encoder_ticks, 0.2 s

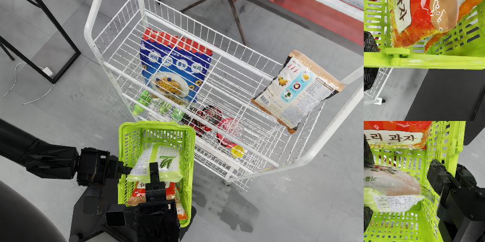R joints -44 -45 124 -129 28 64 2, 193 -56 -49, 42 42 -80, 66 47 59, 48. L joints -18 39 -90 -107 -73 23 -57, 143 40 -133, 14 -18 -97, -37 90 -22, 7. Camera 191 -163 749, 24 15 -96, 52 -85 0
1550,1531,3461,578,2370,2779,2068,48,1845,2489,1020,832,1213,2305,1397,7

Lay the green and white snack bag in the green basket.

1563,1546,3447,614,2356,2760,2057,43,1845,2489,1020,832,1213,2305,1397,0
